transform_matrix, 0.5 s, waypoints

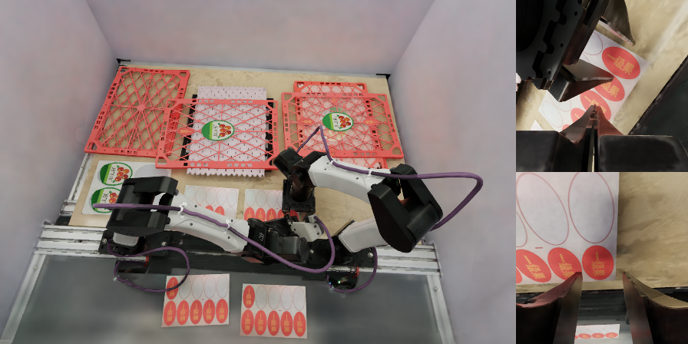R 112 -172 25, 0 -2 -100, -3 -100 2, 43. L 78 -120 59, 67 -41 -62, -74 -46 -50, 0. Camera -180 -47 867, 46 0 -89, 5 -100 2
right matrix: 1.000 -0.029 -0.004 0.112 -0.029 -0.999 -0.017 -0.172 -0.004 0.018 -1.000 0.025; gripper: 0.043
left matrix: 0.081 -0.736 0.672 0.078 -0.789 -0.460 -0.408 -0.120 0.609 -0.497 -0.618 0.059; gripper: 0.000

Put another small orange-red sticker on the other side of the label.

right matrix: 0.999 -0.034 0.006 0.112 -0.034 -0.999 -0.014 -0.175 0.006 0.013 -1.000 0.002; gripper: 0.038
left matrix: 0.074 -0.730 0.679 0.081 -0.807 -0.444 -0.389 -0.119 0.586 -0.519 -0.622 0.010
